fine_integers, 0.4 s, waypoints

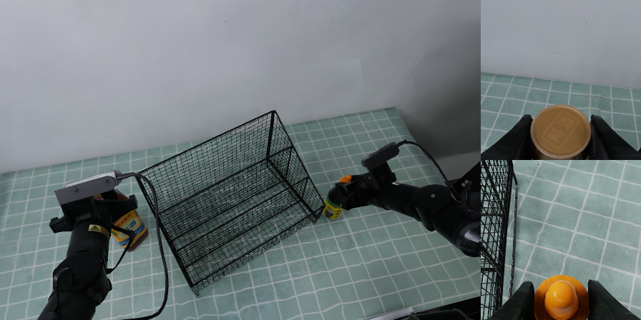R 322 -259 150, 67 23 -70, 31 -95 -1, 30. L 363 271 252, 90 10 -43, 11 -99 1, 32. Camera 15 64 790, 55 -12 -83, -22 -98 0
32218,-25853,15049,-27511,-4402,-11477,3044,36297,27107,25151,-26050,-1567,-16558,3202

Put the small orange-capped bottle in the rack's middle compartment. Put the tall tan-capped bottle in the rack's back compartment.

32064,-25804,23557,-27396,-4460,-11566,0,36217,27501,31394,-25679,-1594,-16609,0
